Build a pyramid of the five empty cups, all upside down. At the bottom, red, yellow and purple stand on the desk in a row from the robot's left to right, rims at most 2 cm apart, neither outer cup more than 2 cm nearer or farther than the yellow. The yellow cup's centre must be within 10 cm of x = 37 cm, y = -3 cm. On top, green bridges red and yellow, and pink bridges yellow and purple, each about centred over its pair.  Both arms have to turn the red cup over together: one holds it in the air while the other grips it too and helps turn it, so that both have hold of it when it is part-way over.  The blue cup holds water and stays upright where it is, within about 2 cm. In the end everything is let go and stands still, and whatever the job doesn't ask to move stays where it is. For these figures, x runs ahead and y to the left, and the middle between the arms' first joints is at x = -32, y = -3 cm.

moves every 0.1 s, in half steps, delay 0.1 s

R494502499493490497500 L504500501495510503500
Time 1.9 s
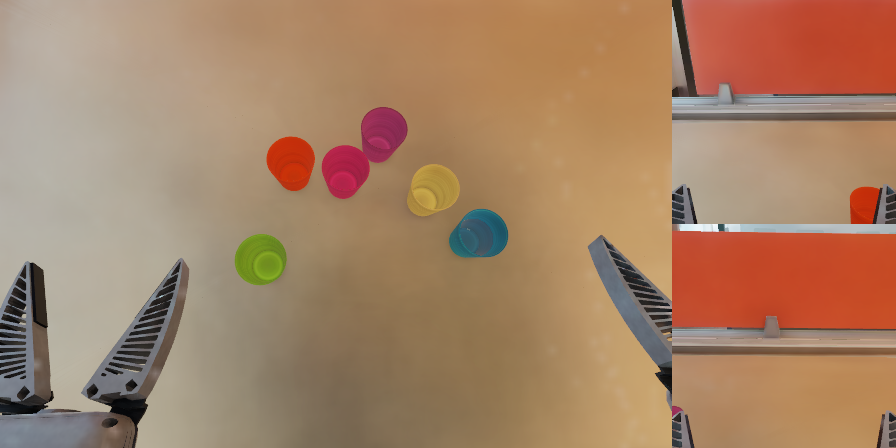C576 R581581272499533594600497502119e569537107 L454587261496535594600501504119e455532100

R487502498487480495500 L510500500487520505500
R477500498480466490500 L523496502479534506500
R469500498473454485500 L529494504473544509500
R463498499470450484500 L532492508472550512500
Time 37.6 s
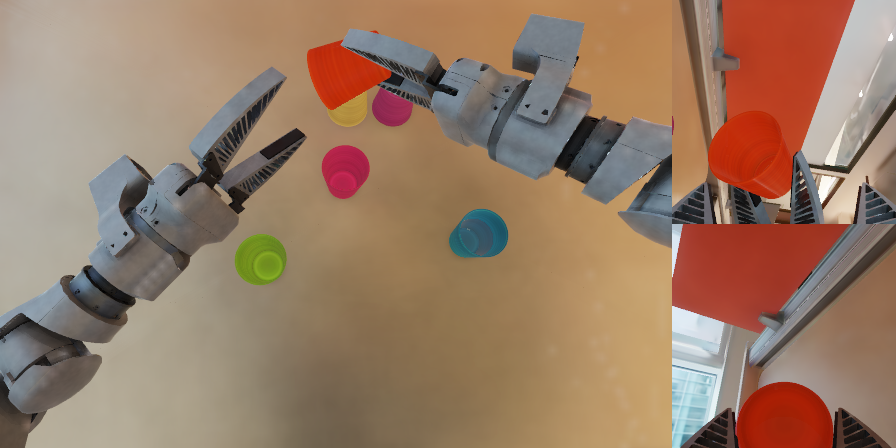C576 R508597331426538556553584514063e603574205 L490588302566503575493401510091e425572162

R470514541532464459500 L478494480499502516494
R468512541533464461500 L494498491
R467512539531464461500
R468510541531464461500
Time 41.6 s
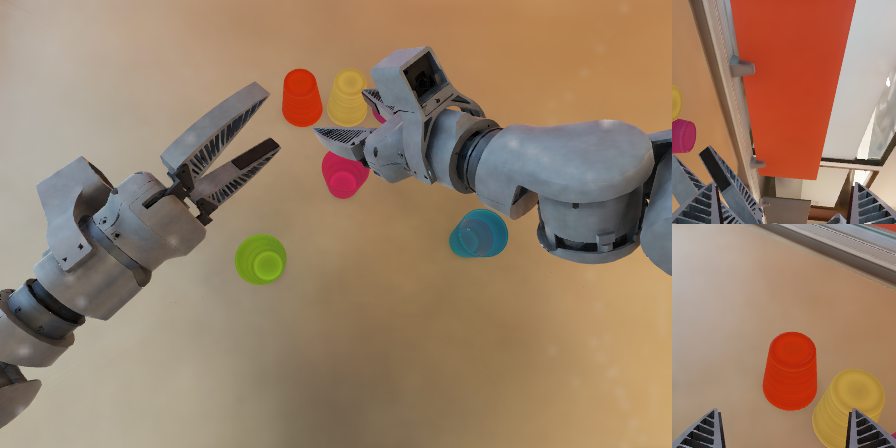C576 R507621316460569560581495559085e598574211 L487588300566508575500401511085e421568158

R526548395495530503512
R517536425495520503507e497518413
R512516467498512502500e504506460
R502508487
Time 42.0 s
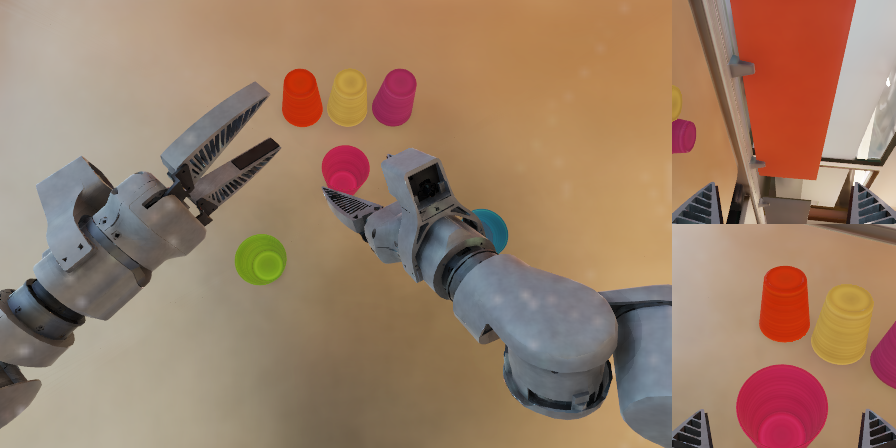C576 R512627302470570565589497545096e595581191 L487588300566508575500401511085e421568158

R499504496
hold
hold
R494516511
R487532525
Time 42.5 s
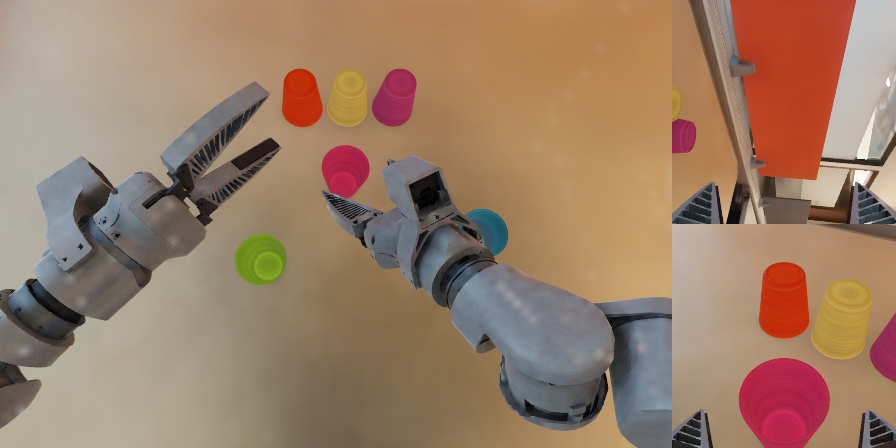C576 R511629302469570564589498545096e595581191 L487588300566508575500401511085e421568158

R482540540
R477544548
R482532540
R488518531
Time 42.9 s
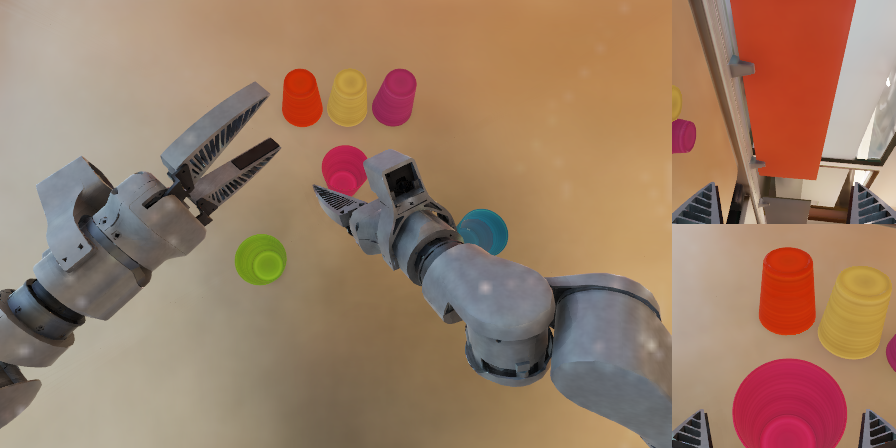C576 R507638308469570564589498545096e593581194 L487588300566508575500401511085e421568158

R493506518500500500495
R498500509500500500495
R499498504500500500490
R500500502500500500490
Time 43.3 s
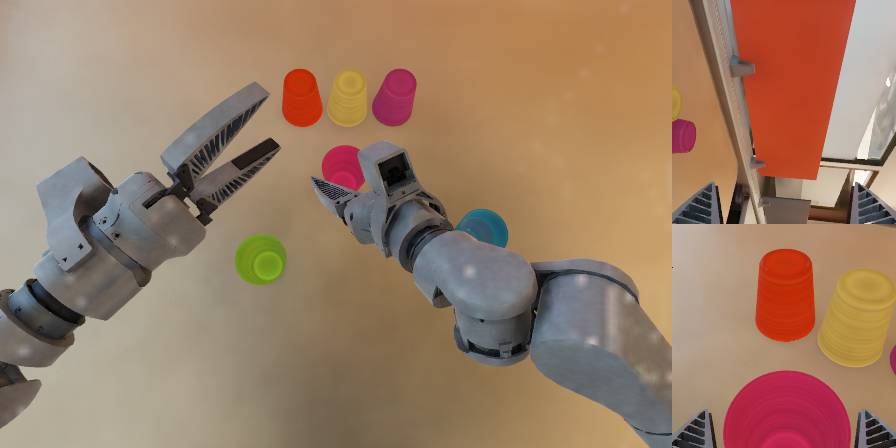C576 R506638311470570564589498545088e592581196 L487588300566508575500401511085e421568158

R500500502500500500490
R500500502500500500490
R500500502500500500495
R500500500500500500490
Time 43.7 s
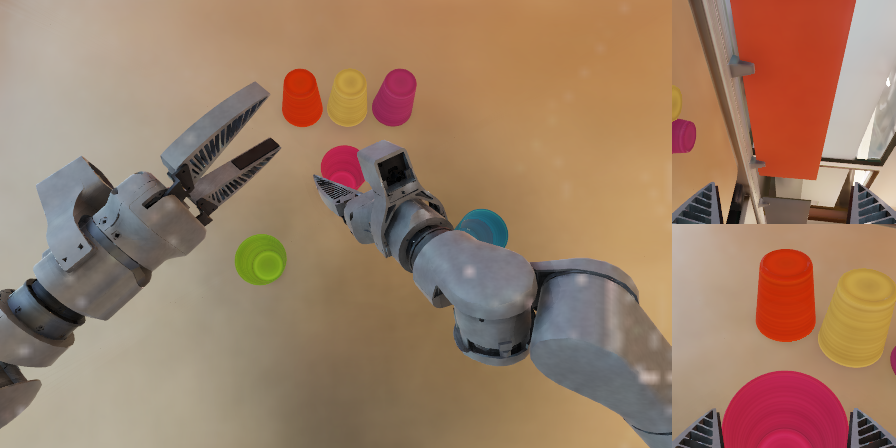C576 R506638311469570564589498545081e592581196 L487588300566508575500401511085e421568158

R500500500500500500495
R500500500500500500495
R502472502497504513495
R505444503491506526505
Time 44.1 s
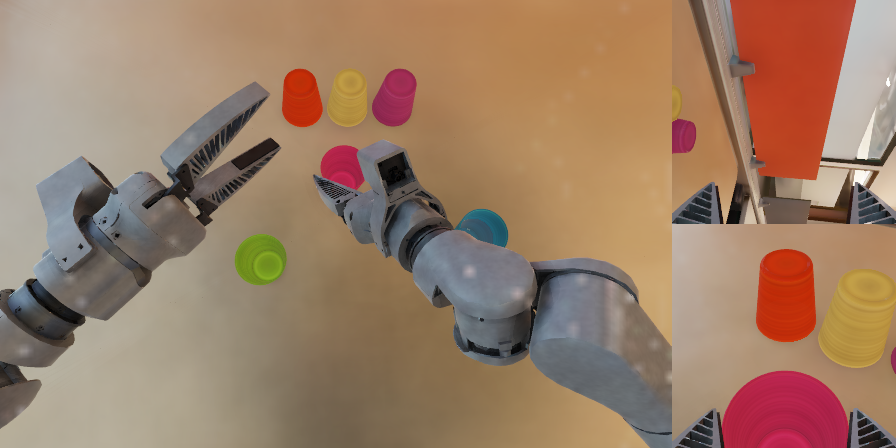C576 R506636311468570564590501544081e592581196 L487588300566508575500401511085e421568158

R507414503486512544500
R509400502482516555500e498506472
R509404504479516559500e491508467
R504418497478514562500
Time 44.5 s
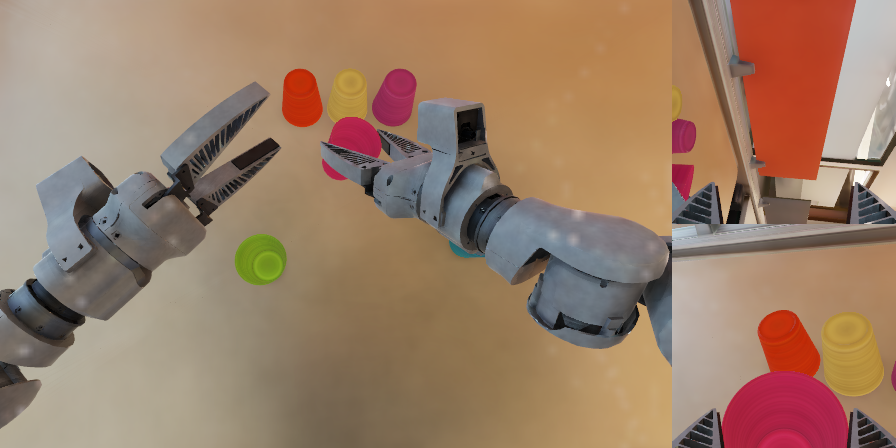C576 R509616314450562561587538533081e593581193 L487588300566508575500401511085e421568158

R509434502480516561500
R514446509480518561500
R517458513478518562500
R520464516478518562500
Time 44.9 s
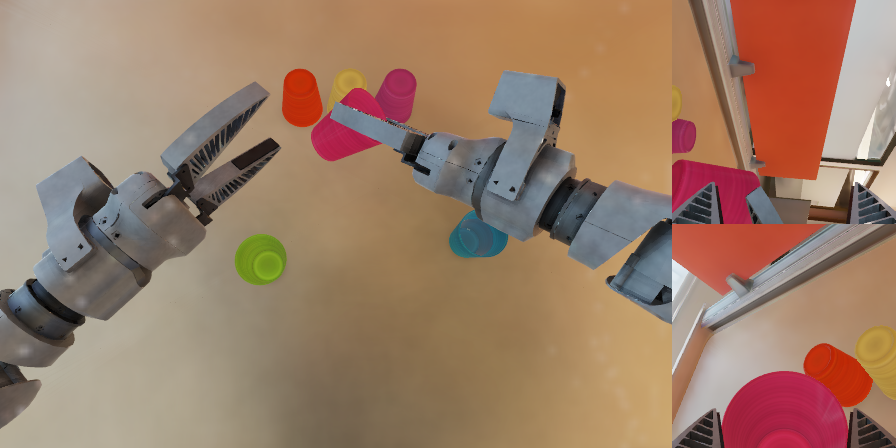C576 R512603316433544560564575516081e590582187 L487588300566508575500401511085e421568159

R522466518478518562500 L516502507
R524466520478520562500 L530504516
R524468520479518559500 L547504529
R522470518481518557500 L554504536
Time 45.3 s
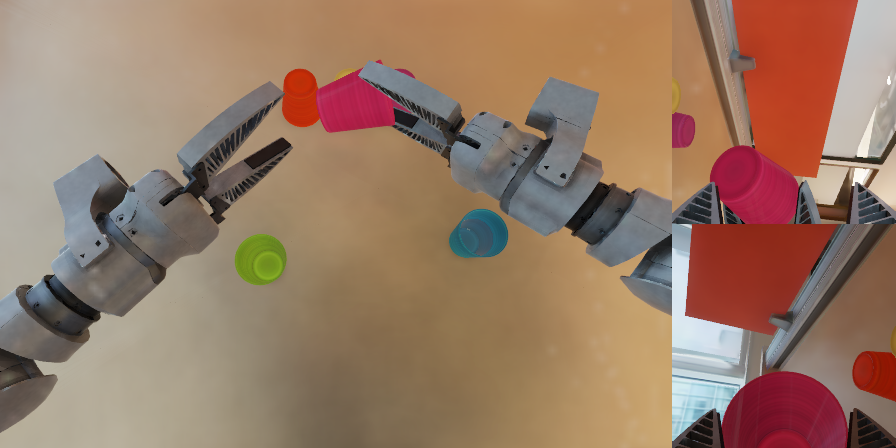C576 R516595320426522563527596498081e585583184 L493589302567508574500401511085e423570161

R520478516484514542500 L545500532500498500495
R515486511488510531500 L532498526500498500495
R510494508493506516500 L516500517
R507500505497504505500 L502500510
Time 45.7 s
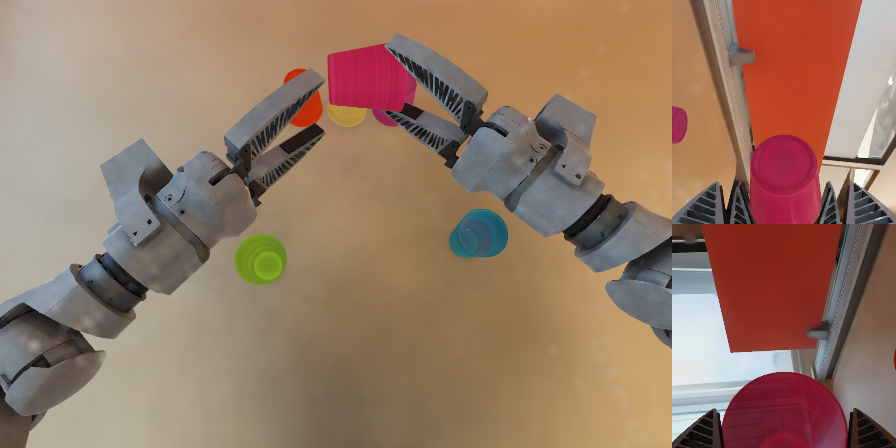C576 R519592322426510567504599489081e581584182 L501589306567508574499401512080e426573164

R507500503 L497502507
R507500503 L497502505
R507500503 L497504505
R507500503 L497504505
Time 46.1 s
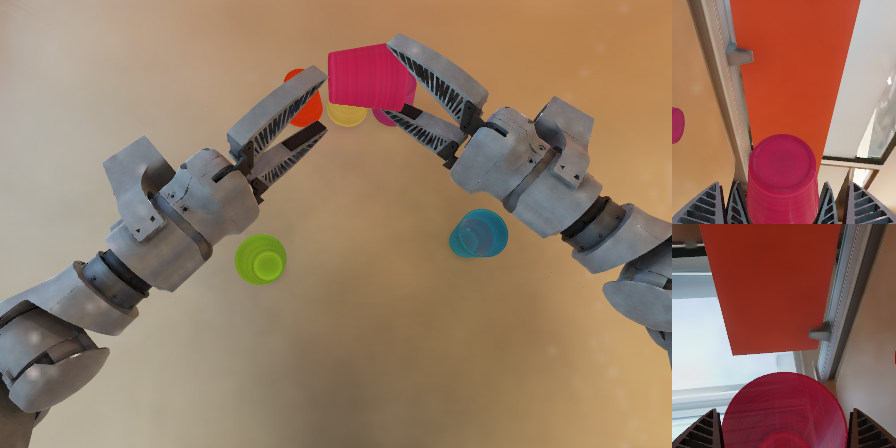C576 R519592322427510567503599488081e580584182 L501589306567508574499401511080e427573164

L499502504
hold
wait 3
L513502516
L527504531
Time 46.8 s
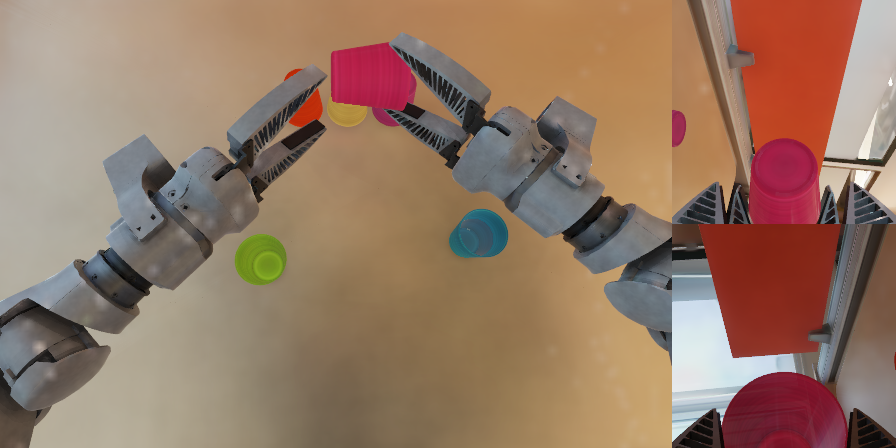C576 R519592322427511567503599488081e581584182 L502590307566509574500401512080e428574167

L536502546
L539500553
L531498543502500500495
L520496531502500498495
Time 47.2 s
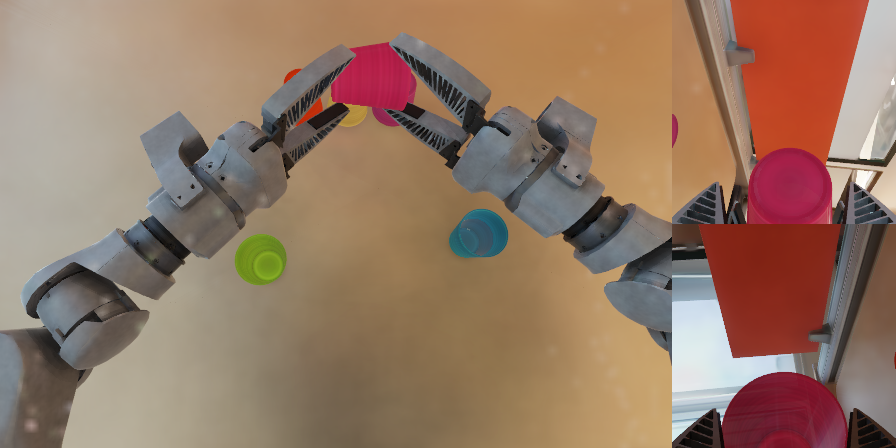C576 R519592322427511567503599488081e581584182 L509591316566509574500401511077e430576173

L509496514502500498490
L501496506500500500490
L498498500500500500490
L500496500500500500490
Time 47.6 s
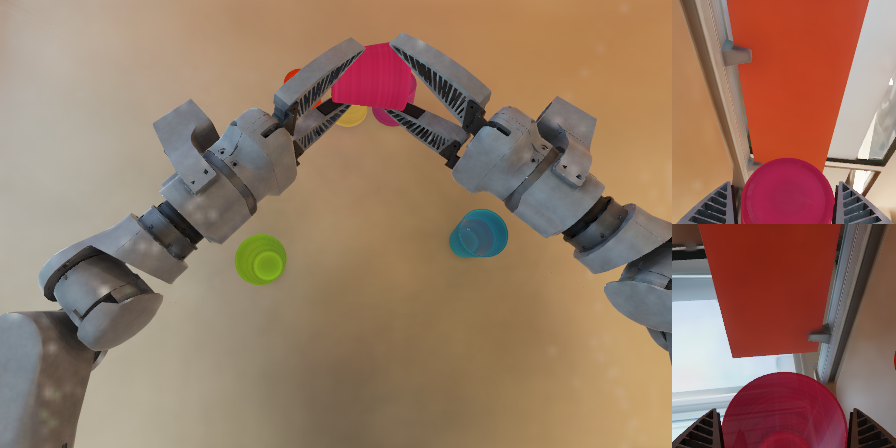C576 R520592322427511567504599488081e581584182 L510591318567508574500401511062e431577176

L500498500500500500490
L498498500500500500490
L498498500500500500495
L500498500500500500495
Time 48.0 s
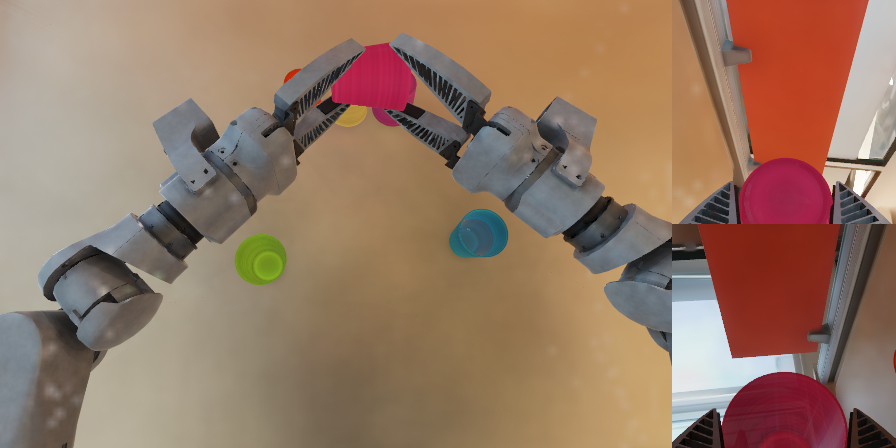C576 R520592322427511567503599488081e581584182 L510591318567508574500401511061e431577176

R498498500500500500519 L500498500500500500495
R498498500500500500519 L498498500500500500505
R500500500500500500512
hold
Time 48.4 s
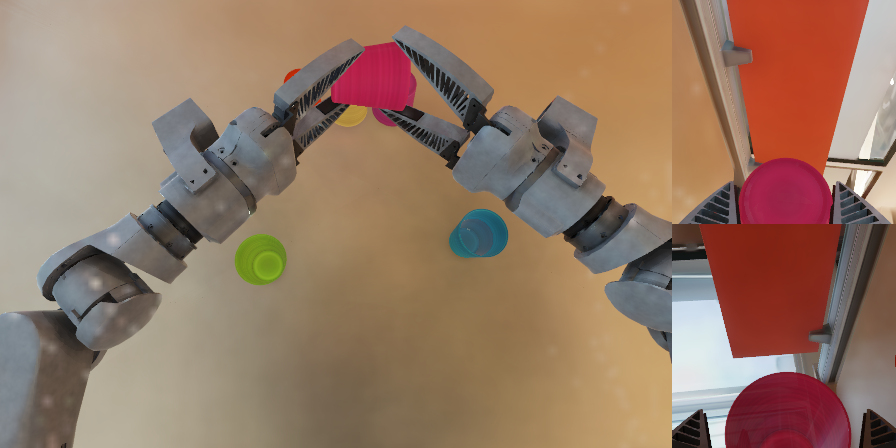C576 R519592322427510567503599488098e581584182 L510591318566508574500401511061e431577177

hold
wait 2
R526498476 L503504524501502506500
R554496452 L505508546503504514500
R567500439500498498495 L512512549510510537500
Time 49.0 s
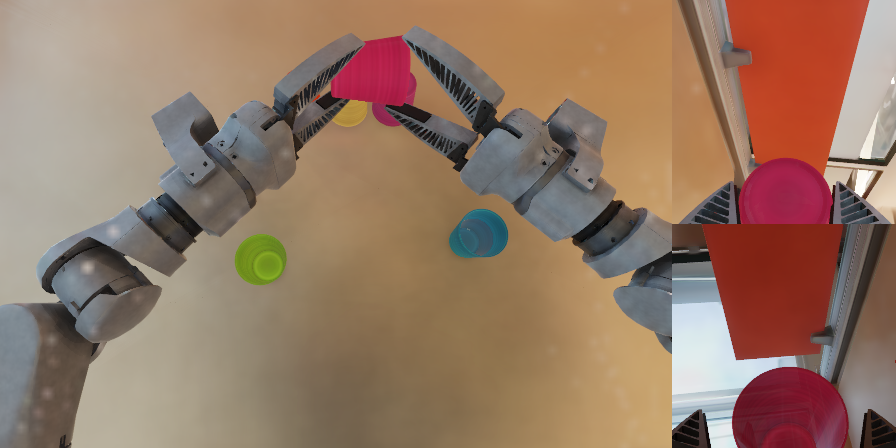C576 R525590319428510568503599489098e583583179 L510591322567510574503401511061e430576181

R569500439500498498495 L518512539513514556500
R556498452500498500490 L520508537517518562500
R538500466500498500491 L522506536517518562500
R519502482500498498495 L518506537517518564500
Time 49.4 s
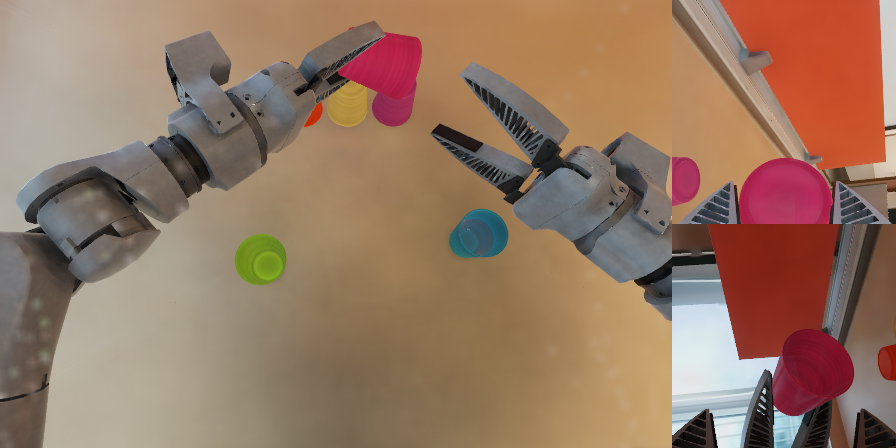C576 R537590310427510568503599488085e590582172 L515596329566532568543410500061e426571196

R504502491 L518504537517518562500
R497500495 L514504540517518562500
R497500496 L514502540517516562500
L515500542519516562500e524460589
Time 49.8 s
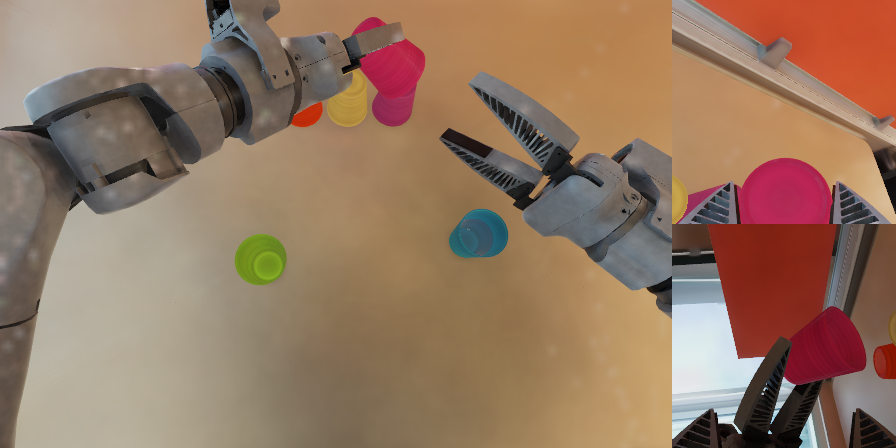C576 R538590309427510568503599488085e591582171 L519601334556552564577438484061e426563213

L517500542519518562500
L520512539517518562500
L517518542517518562500
L511552534513514554500
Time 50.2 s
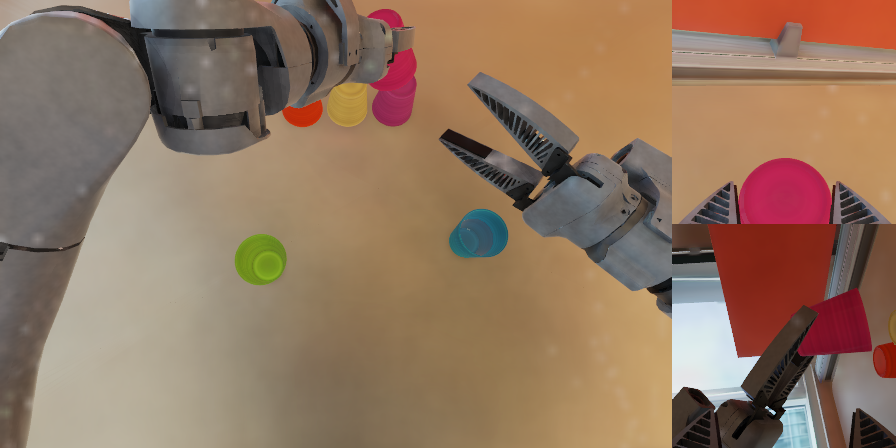C576 R538590309427511568503599488085e591582171 L523606340538566565592478468061e433556228

L506582529511512547500
L503572516508508527500
L500540512504502507500
L497518507
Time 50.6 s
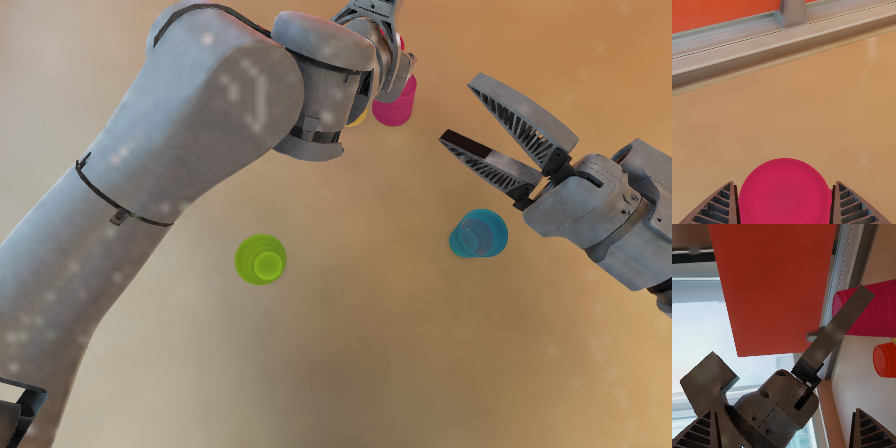C576 R538590309427511567503599488085e591582171 L524620344528570566593499462061e439551235

L496508503
L498504500
L498504500
L498504500
hold
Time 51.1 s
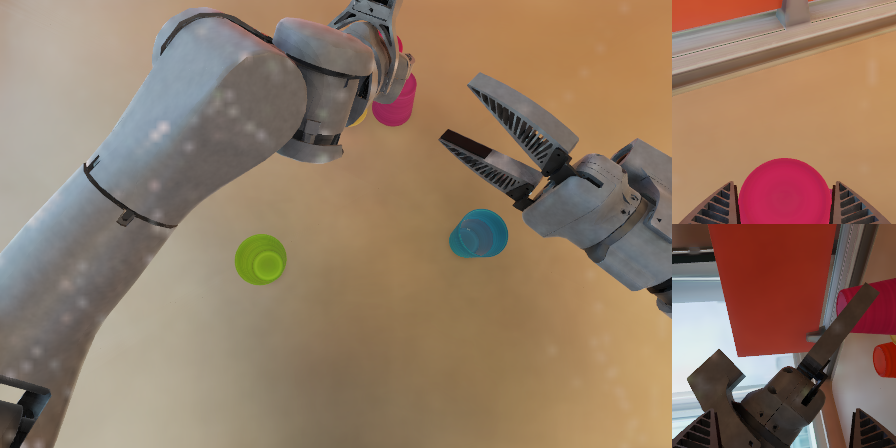C576 R538590309427511567503599488085e591582171 L523620344527570567593500463061e439552235

hold
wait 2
L500502500
L500504500
L500504500500500500514
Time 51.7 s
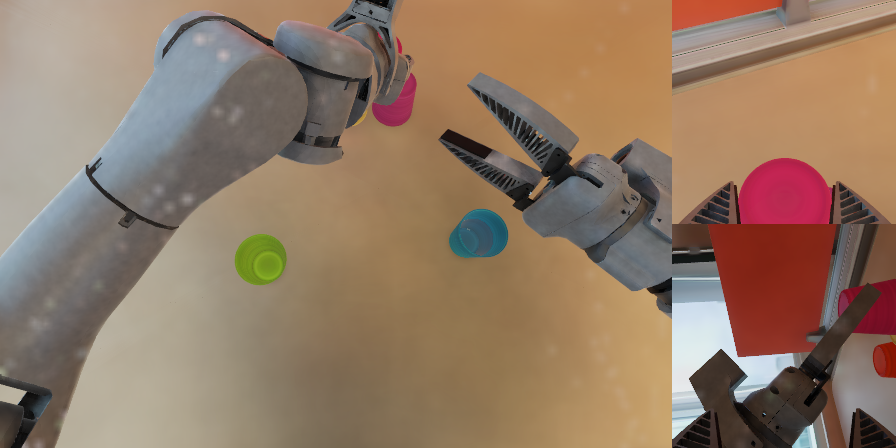C576 R538590309427511567503599488085e591582171 L523621344527570566593500462061e439552235

L500502500500500500512
L498500500500500500508
hold
hold
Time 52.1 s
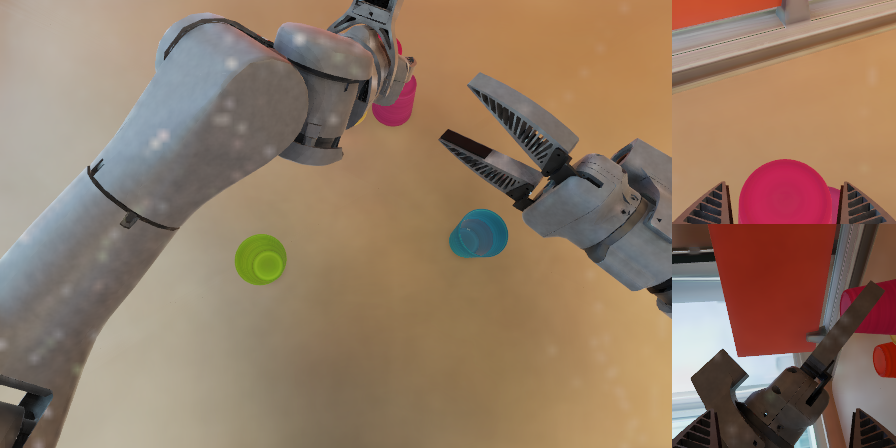C576 R538590309427511567503599488085e591582171 L523621344527570566593500462072e438552234

hold
L493478485
L488458472
L472464432
L453480401
L441510381498502502507
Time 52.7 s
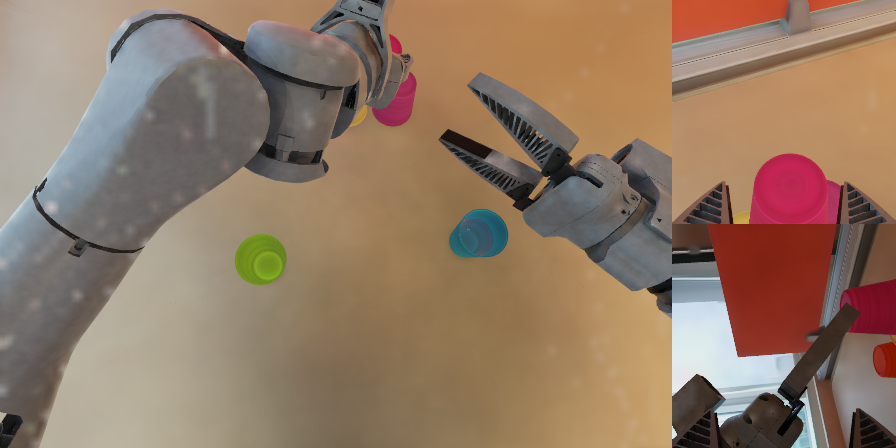C576 R538590309427511567503599488085e591582171 L517612334527568568593499463072e431555227

L436532376498502502507
L433542373496502503508
L434540375496500501506
L436538376496500501507
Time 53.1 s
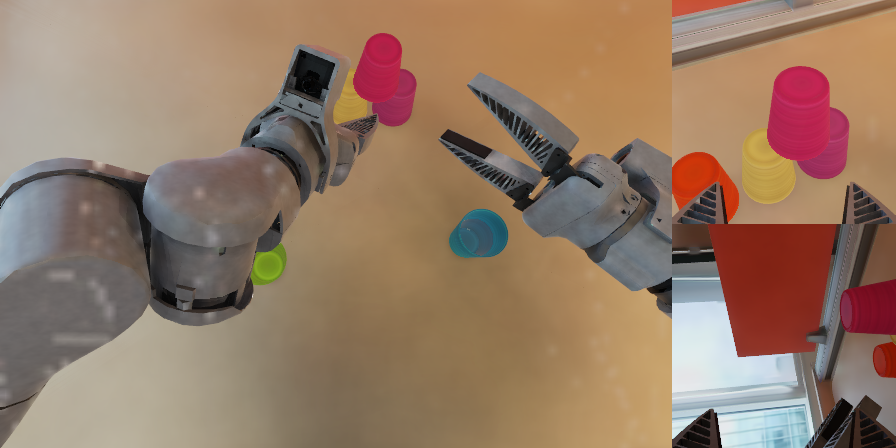C576 R538590309427511567503599488085e591582171 L504616312527568568593501463081e417558207

L438540374496500501505
L437540372496502501506
L435540372496502501505
L435542370496502501507e444426377
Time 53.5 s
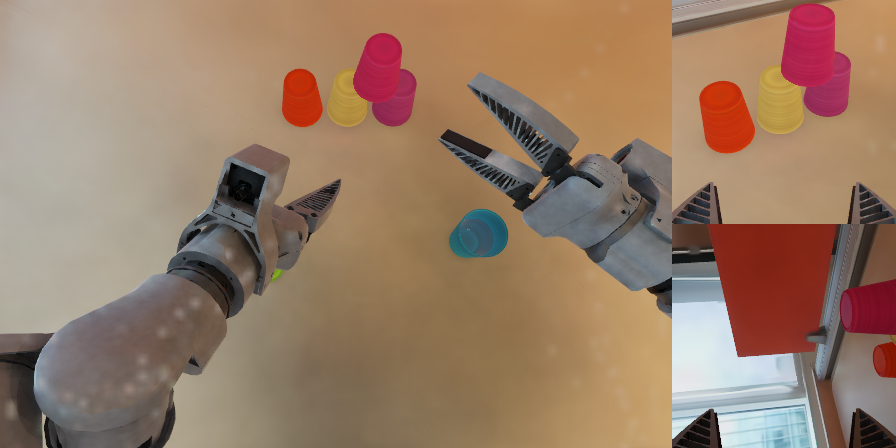C576 R538590309427511567503599488085e591582171 L491621291527568568593500463088e404550184

L438544366496502503505e453414381
L447550362492502502506
L452548365492502500500
L466542391492502500500
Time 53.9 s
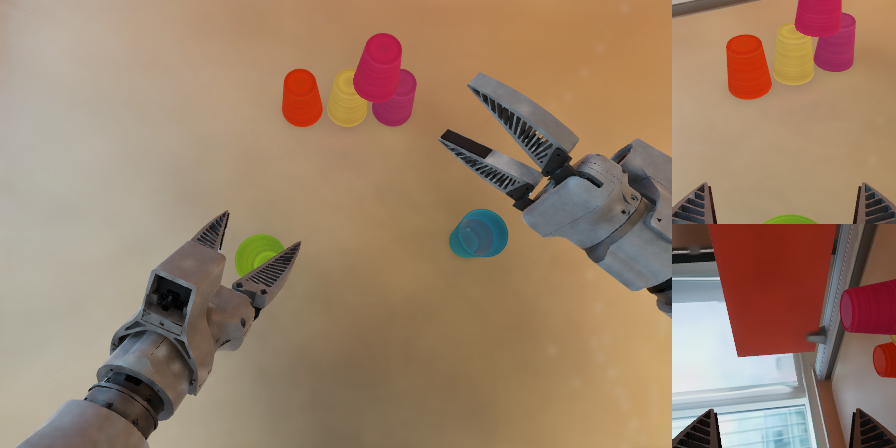C576 R538590309427511567503599488085e591582171 L478624271526567570593502463095e396534165

L479540406491502498500
L490522449
L497514474
L499502496
